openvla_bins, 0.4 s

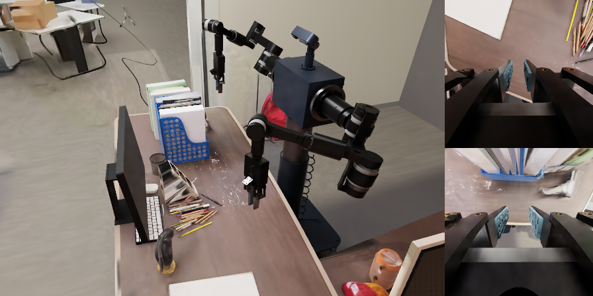R -19 -342 1914, 0 84 55, -29 -52 80, 36. L 123 218 1298, -1 89 46, -57 -38 73, 20. Camera 1154, 0 -83 -56

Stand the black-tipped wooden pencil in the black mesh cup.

128 128 128 128 128 128 114 61 148 214 121 99 125 63
